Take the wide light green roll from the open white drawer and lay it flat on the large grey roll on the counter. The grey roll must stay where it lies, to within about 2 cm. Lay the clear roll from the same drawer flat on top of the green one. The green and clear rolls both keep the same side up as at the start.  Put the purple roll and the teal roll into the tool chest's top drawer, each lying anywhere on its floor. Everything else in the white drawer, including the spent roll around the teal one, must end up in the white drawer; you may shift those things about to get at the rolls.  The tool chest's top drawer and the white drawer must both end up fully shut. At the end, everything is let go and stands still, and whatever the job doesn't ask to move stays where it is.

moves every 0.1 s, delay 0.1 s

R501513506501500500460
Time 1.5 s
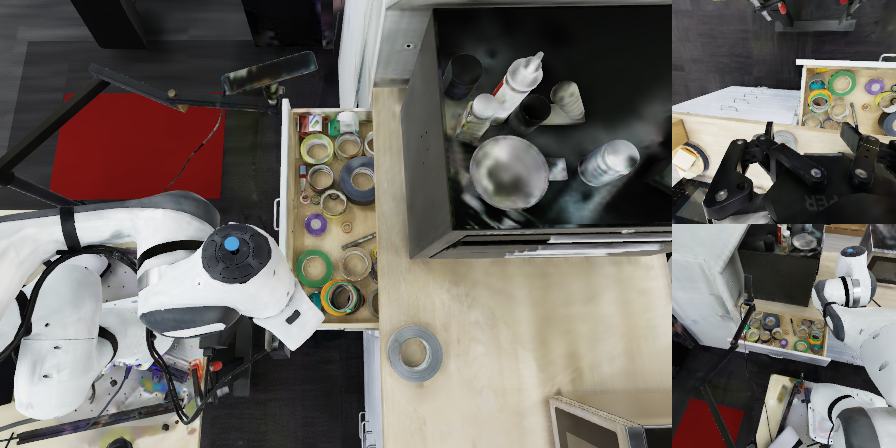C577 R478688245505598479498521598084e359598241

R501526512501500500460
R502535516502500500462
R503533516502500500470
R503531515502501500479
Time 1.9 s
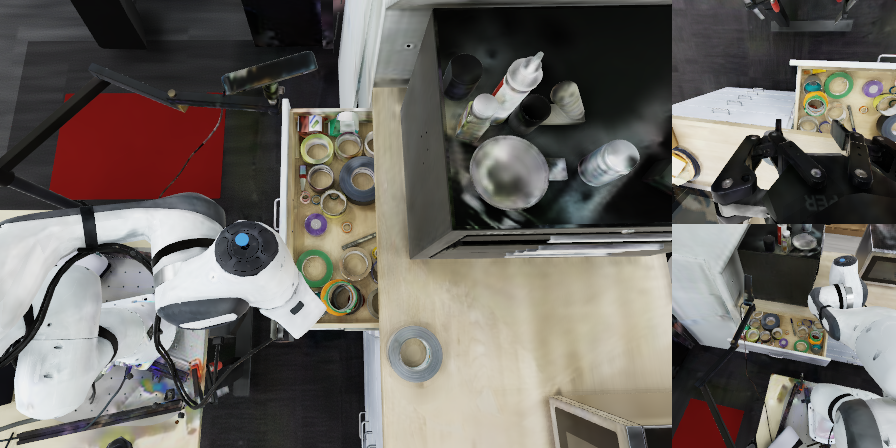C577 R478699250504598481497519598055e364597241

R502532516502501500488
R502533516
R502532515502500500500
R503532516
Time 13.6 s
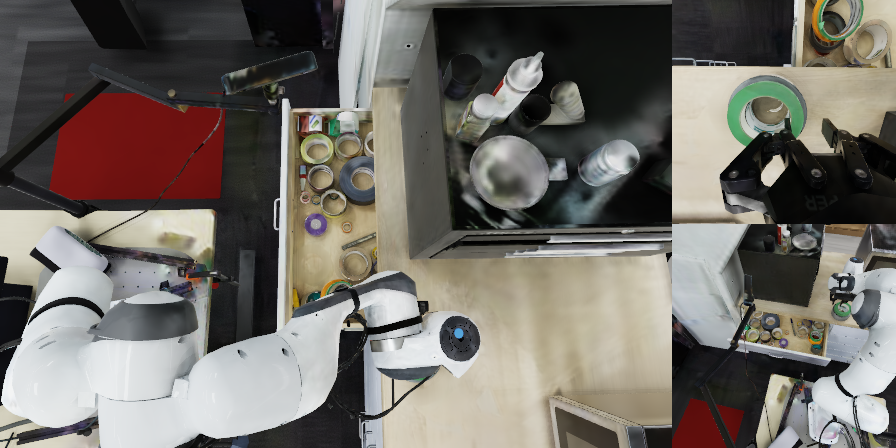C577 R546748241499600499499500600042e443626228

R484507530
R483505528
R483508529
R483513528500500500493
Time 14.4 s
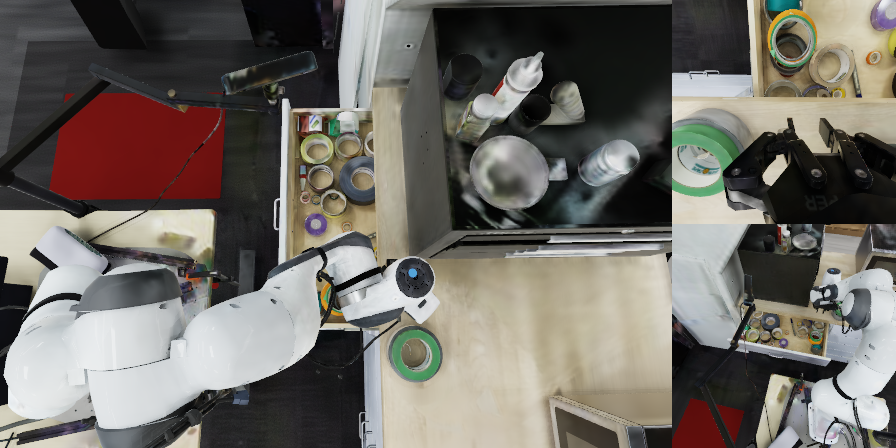C577 R531758265500600500499500600035e442623236

R487520525
R487522524
R487521524
R488522523
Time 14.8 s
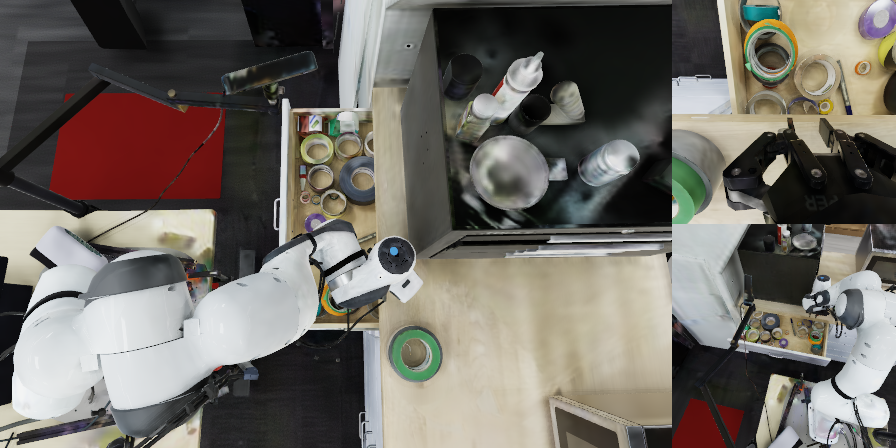C577 R525766276500600500499500600035e444626241

R488523523
R488525523
R489524522
R490523520
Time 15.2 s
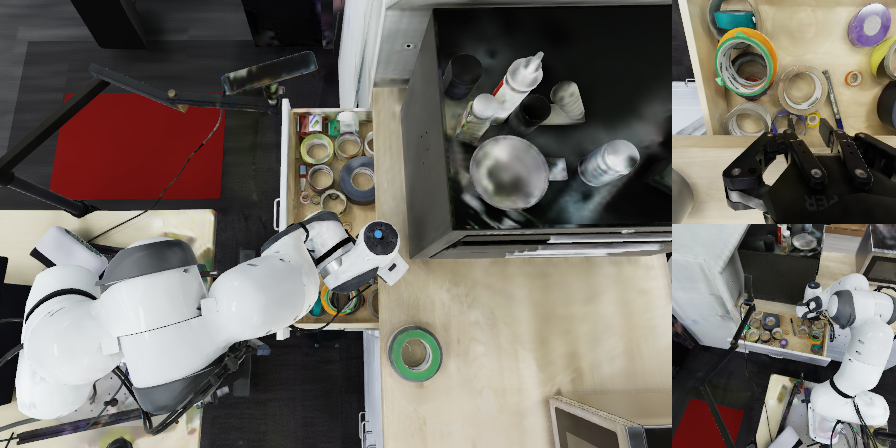C577 R520776285500600500499500600035e446630246

R492520517
R494515513
R496512511
R497511509
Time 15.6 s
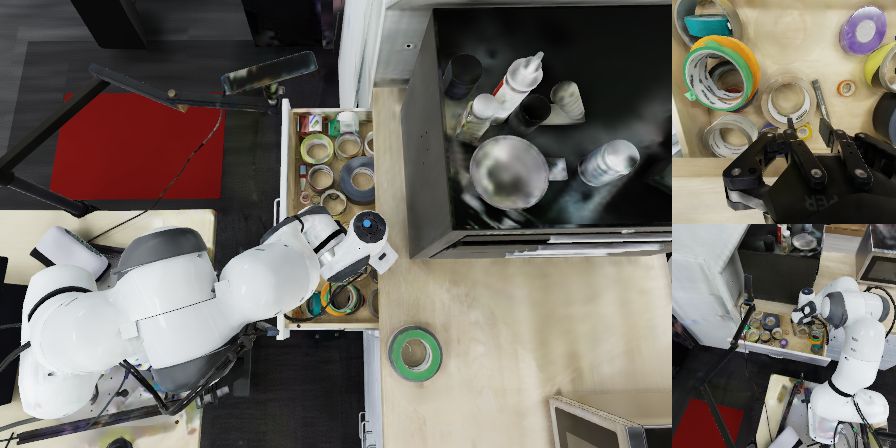C577 R516783291500600500499500600035e448634250

R498510508
R499508506
R499506505
R499506504
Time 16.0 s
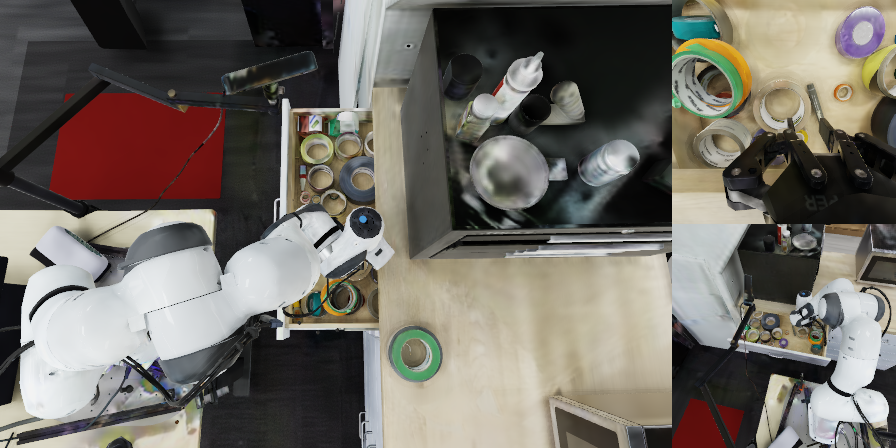C577 R515786294500600500499500600035e449636252

R499507505
R500505503
R501504503
R500504503
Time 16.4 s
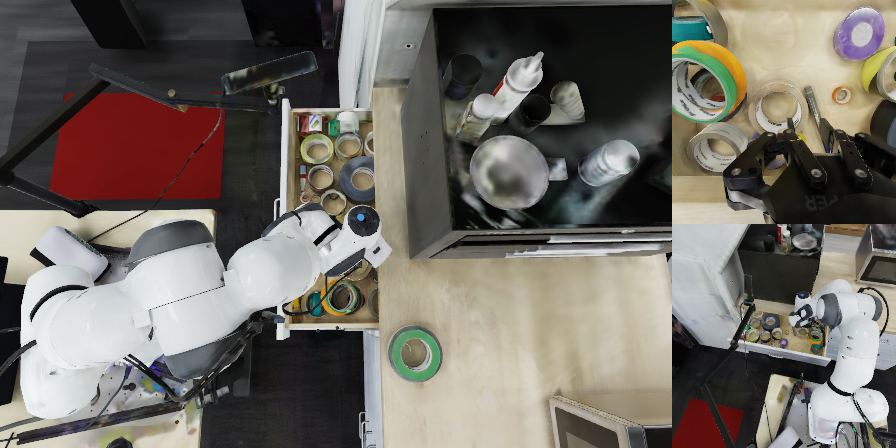C577 R514788295500600500499500600035e449637253

R500503503
R501502502
R502500500
hold
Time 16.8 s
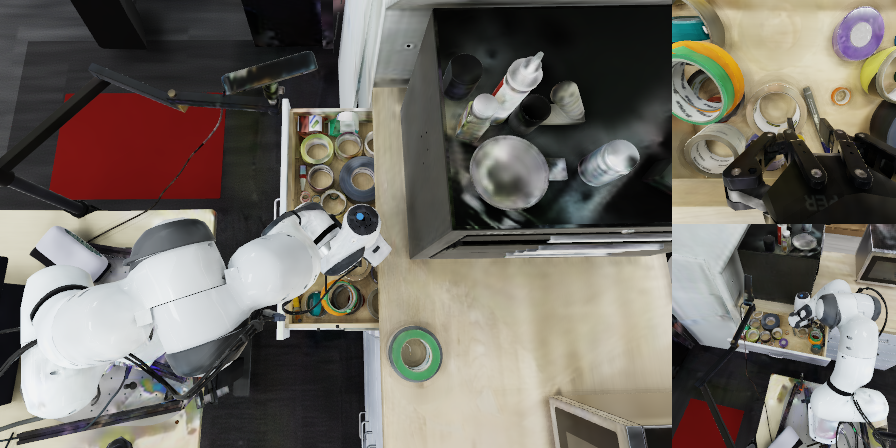C577 R514788295500600500499500600035e450638253

hold
hold
R501513501
R501523501
R502525501
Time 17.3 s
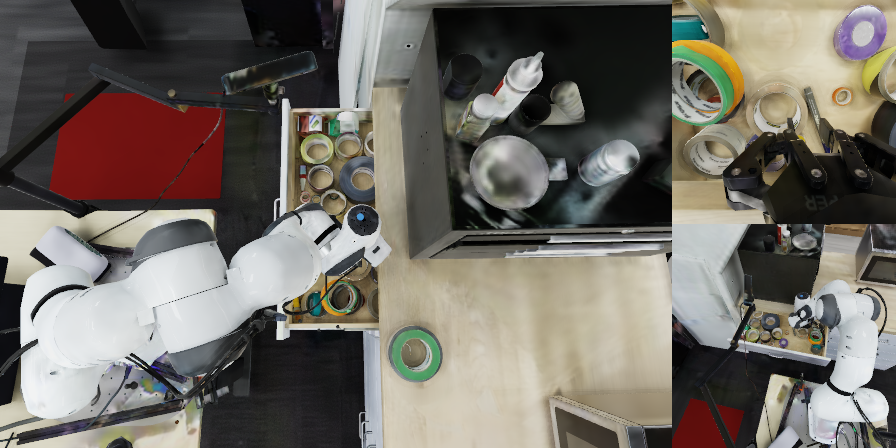C577 R514793295499600499499501600035e451640254

R502518501
R502511501
R501511501
R502511500
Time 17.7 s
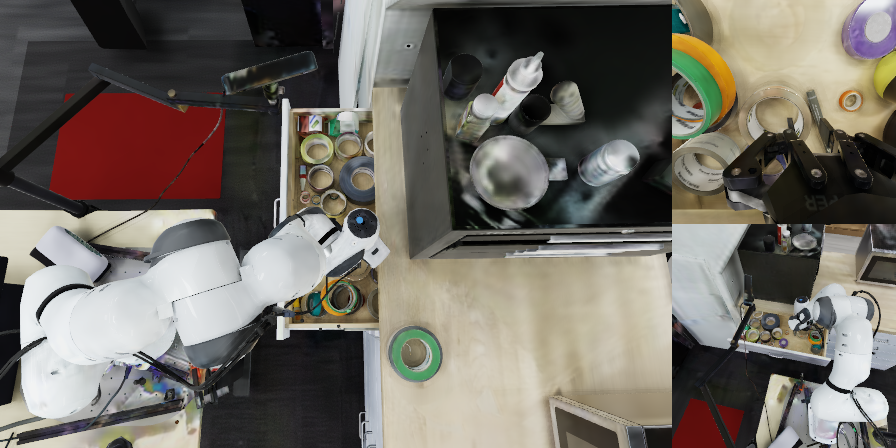C577 R514799296500600499499501600035e453645255

R502508500
R502507501
R501508501
R501506500
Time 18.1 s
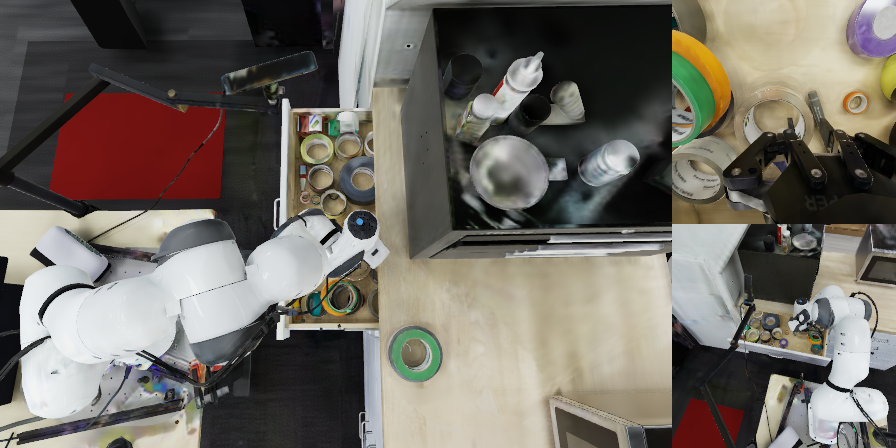C577 R514802296500600499499501600035e454648256

R501504500
R501502500
R501502501
R501502500
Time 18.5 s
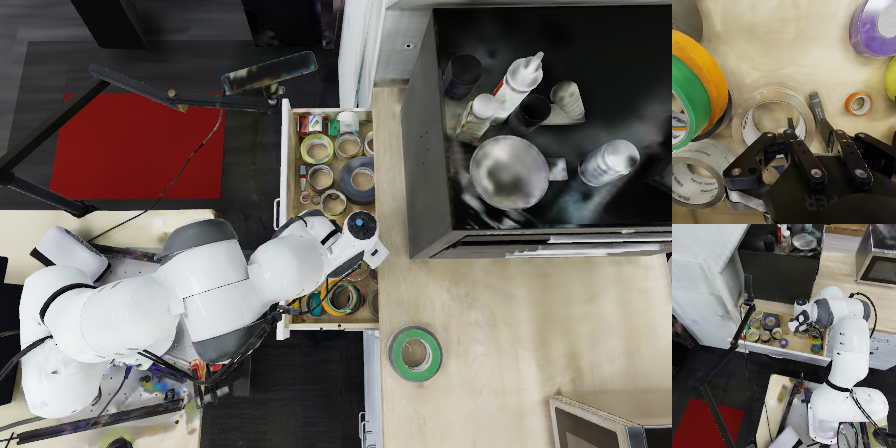C577 R514804296500600499499501600035e454649256

R501501500500500500465
R501501500500500500465
R501501500500500500469
R500501500500500500478
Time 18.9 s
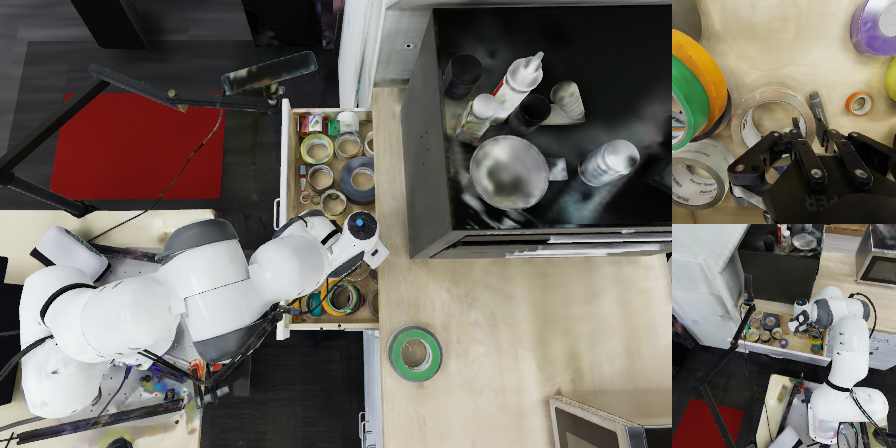C577 R514804296500600500499500600016e454649256

R500500500500500500485
R500500500500500500485
R495482501500500500485
R489464502
R483444502
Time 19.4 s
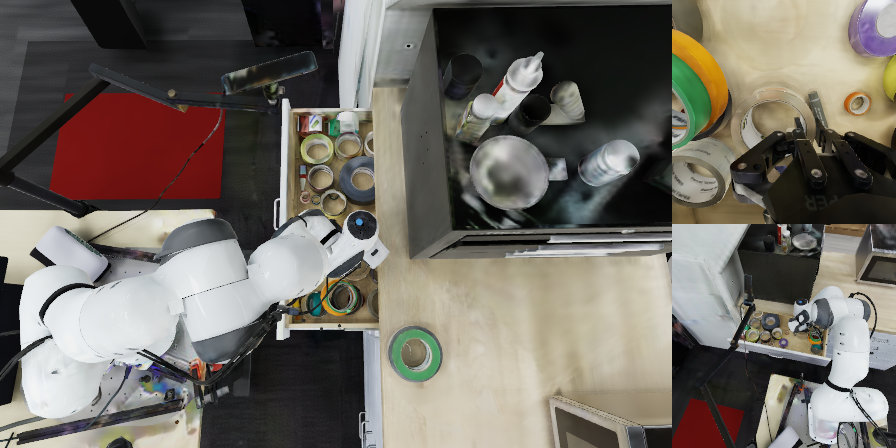C577 R513798296500600500499500600016e452644256

R480441501
R482442499
R484443497
R493443488
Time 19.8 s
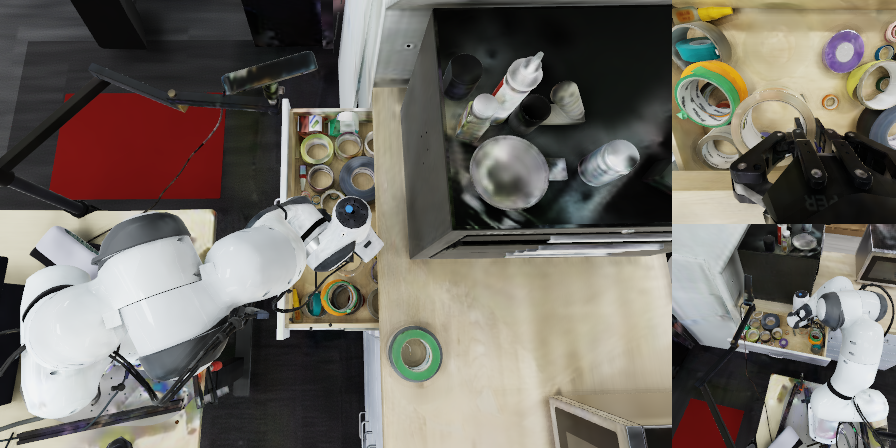C577 R507774297500600499500501600016e441625252

R500444480
R511454471
R516462468
R519474471
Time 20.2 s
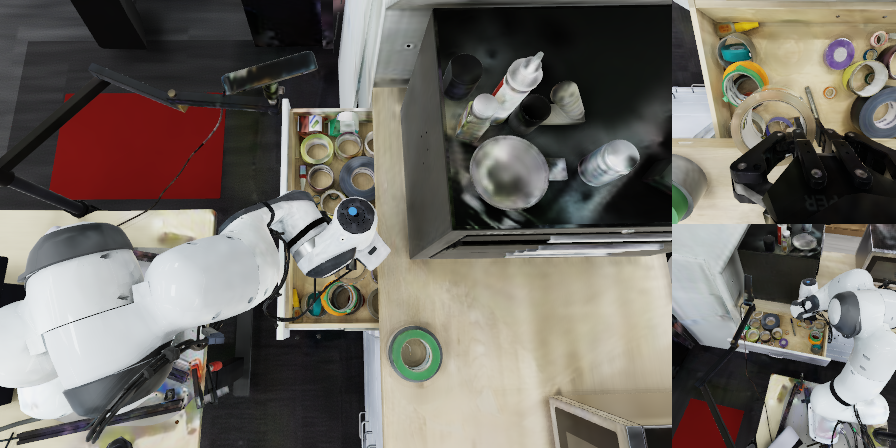C577 R511754286500600499500501600016e432614245

R518480475
R517484477
R517485475
R519486473
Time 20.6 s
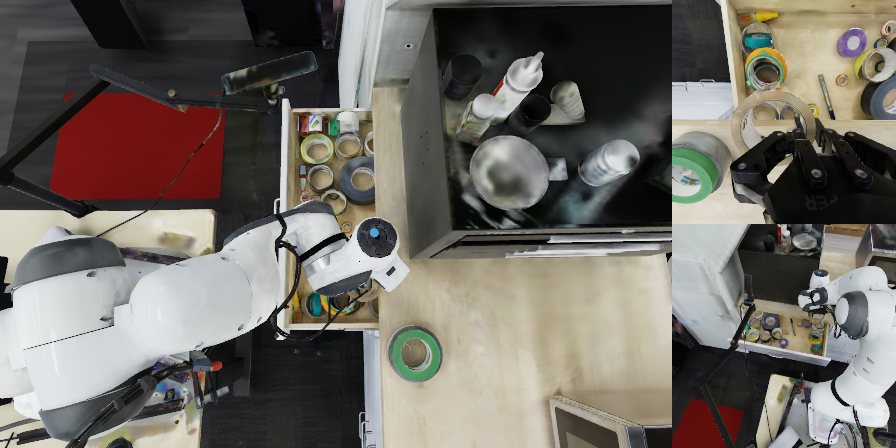C577 R519747275500600499500501600016e430612241

R519487474
R519489474
R520490473
R520493473
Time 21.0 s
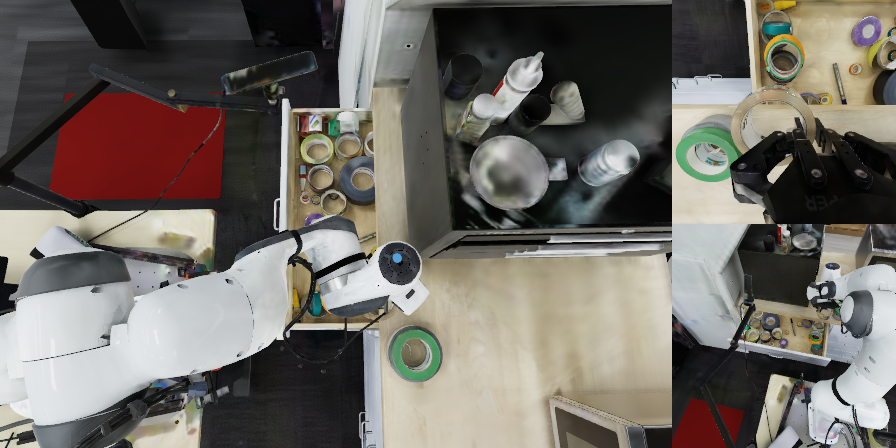C577 R527742263500600499500501600016e431613237

R520493474
R520495473
R521495473
R521497472
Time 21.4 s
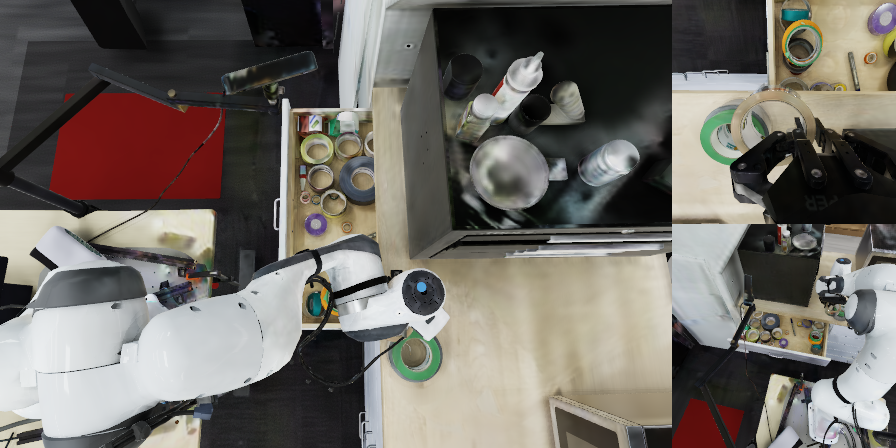C577 R536740251500600499500501600016e434616234

R521498473
R521499473
R520500475
R513500484
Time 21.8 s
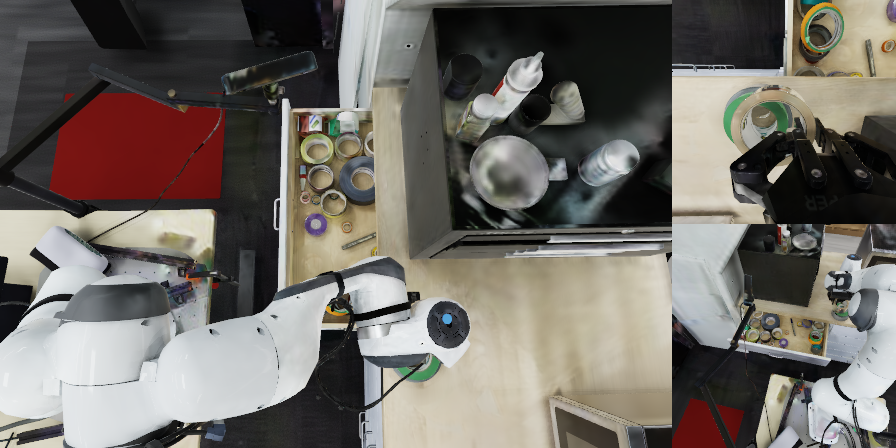C577 R544740240500600499500501600016e438620230

R509503489
R508504490
R509505488
R508504489
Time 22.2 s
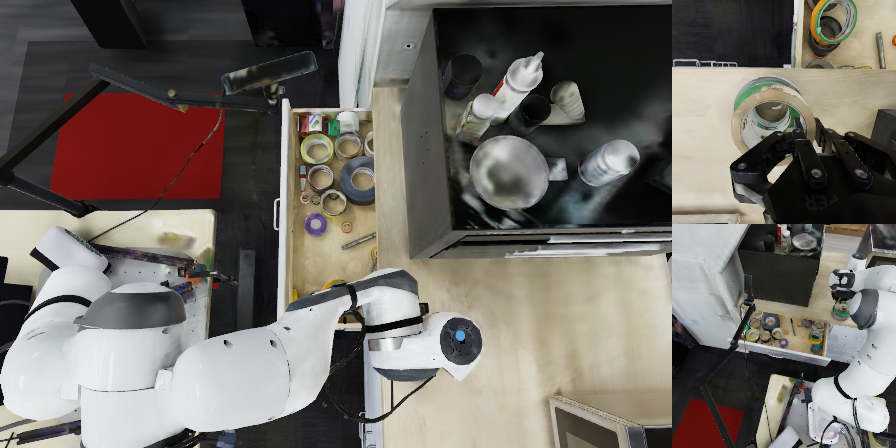C577 R548742235500600499500501600016e441623229

R505501495
R503503498
R501505499
R500507498
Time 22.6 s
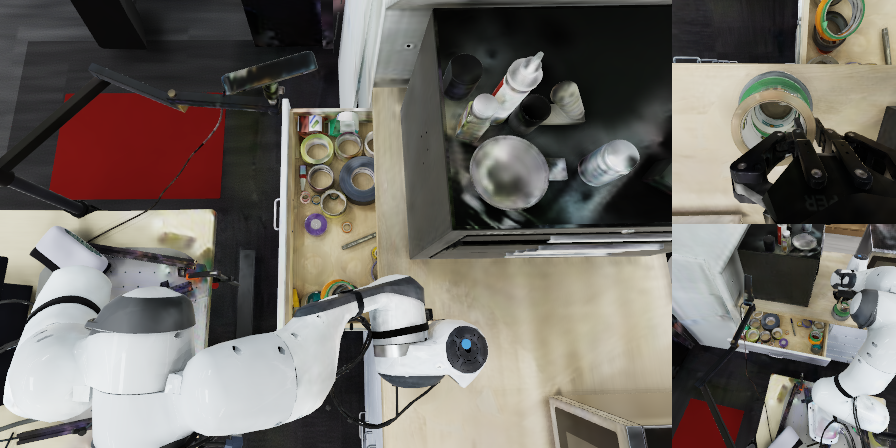C577 R549744234499600500500500600016e443625228

R501506498
R501506499
R501505500
R501502499
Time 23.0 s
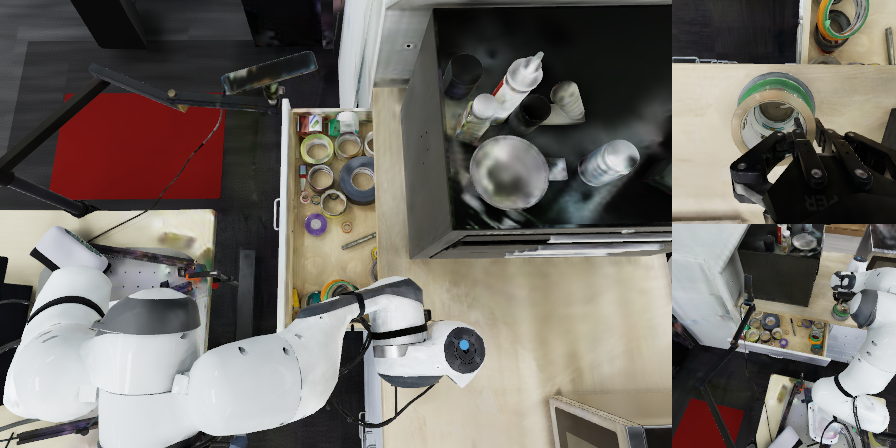C577 R549747233500600500500500600016e444626227

hold
hold
hold
hold
R501499500500500500520
